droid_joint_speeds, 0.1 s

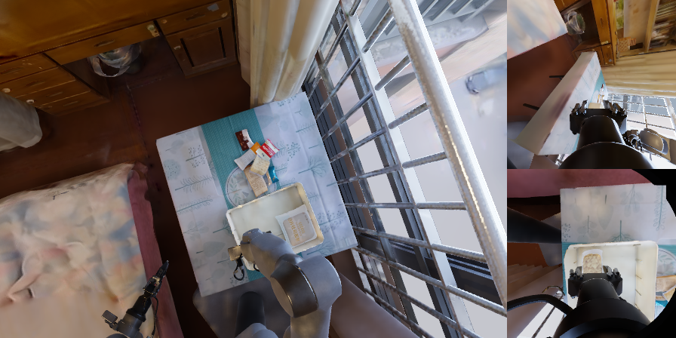R joints -100 -69 28 128 90 -15 -18, 258 -249 65, -13 3 -99, 94 -31 -13, 64. L joints 32 -20 22 -120 -151 21 -15, 416 48 156, 38 -82 -43, 18 -39 90, 46. Camera 413 -333 1361, 7 -6 -100, -62 -79 1

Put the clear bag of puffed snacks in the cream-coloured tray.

[-0.07, 0.01, 0.00, 0.00, -0.13, 0.07, -0.02, 0.32, 0.00, 0.00, 0.00, 0.00, 0.00, 0.00, 0.00, 0.48]
